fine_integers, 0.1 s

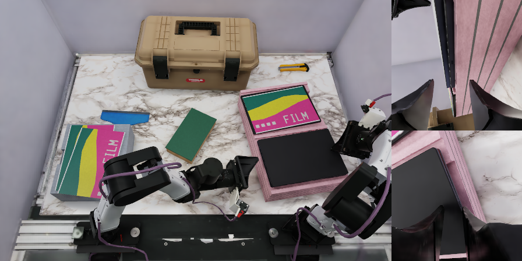R 244 -441 128, 54 12 -83, -19 -95 -26, 27. L 195 -158 102, 17 -96 -20, -4 20 -98, 47. Camera -156 25 960, 49 0 -87, 0 -100 0
24449,-44100,12765,-27996,3838,-8008,2730,19467,-15806,10171,-2052,23504,-19103,4702

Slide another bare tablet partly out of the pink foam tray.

25087,-44691,12048,-28091,3724,-8477,2606,19468,-15807,10177,-2051,23501,-19105,4820
